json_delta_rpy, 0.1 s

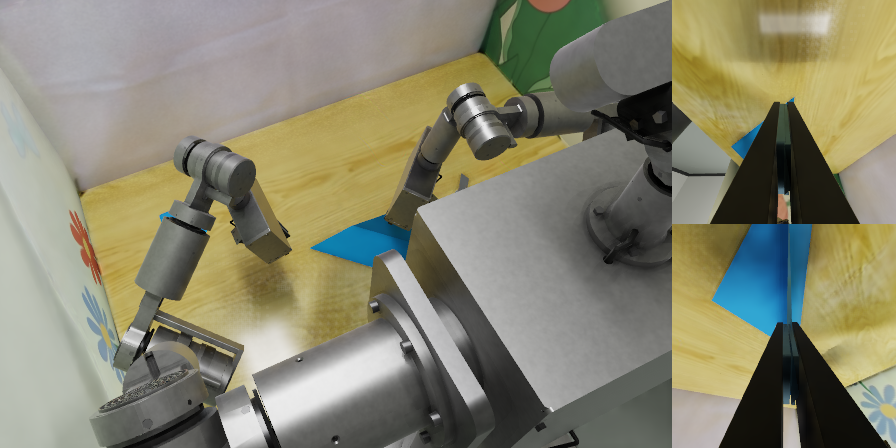R 349 -30 124, 8 26 -96, -71 70 13, 0. L 395 170 128, 1 -34 -94, 100 0 1, 0. Camera -123 306 992, 49 -23 -84, -43 -90 0

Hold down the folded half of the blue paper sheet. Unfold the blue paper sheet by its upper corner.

{"right": {"position": {"x": -5.4, "y": 5.4, "z": 1.6}, "rotation": {"roll": -1.5, "pitch": -1.5, "yaw": 0.1}}, "left": {"position": {"x": -1.9, "y": -1.0, "z": 0.0}, "rotation": {"roll": 0.1, "pitch": -0.1, "yaw": 0.3}}}
